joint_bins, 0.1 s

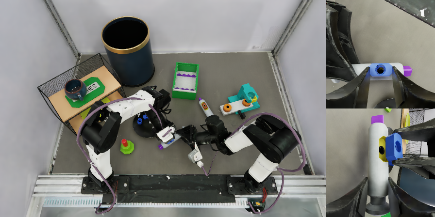R joints 38 97 19 47 -48 -99, 207 -11 53, -3 94 -33, 27 33 91, 32. L joints -40 107 75 -70 48 118, 176 32 85, -59 -49 -64, -53 83 -15, 37. Camera -157 31 965, 48 3 -87, 1 -100 -3

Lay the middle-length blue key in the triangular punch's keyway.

128 128 128 128 128 128 0 129 129 128 129 128 129 0
